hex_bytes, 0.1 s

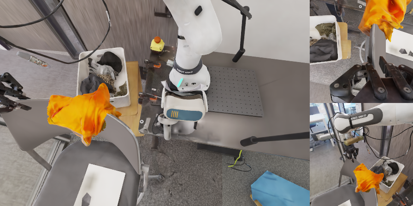R -411 430 182, 41 91 -6, 6 -10 -99, 24. Camera 935, 0 92 40, 100 0 0

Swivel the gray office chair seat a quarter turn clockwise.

8907E383E7C87FA876FF1
